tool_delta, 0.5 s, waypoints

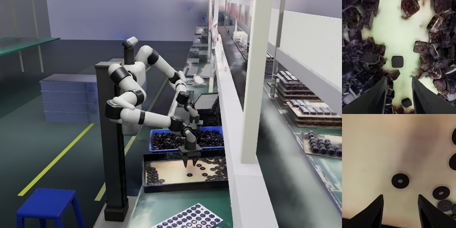R 92 767 1379, -1 100 0, 95 1 33, 41. L 134 766 1716, 0 100 0, -99 0 15, 31. Camera 824, 0 34 94, 100 0 0

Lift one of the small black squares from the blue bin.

R499501499500500500501 L500500508500500499473
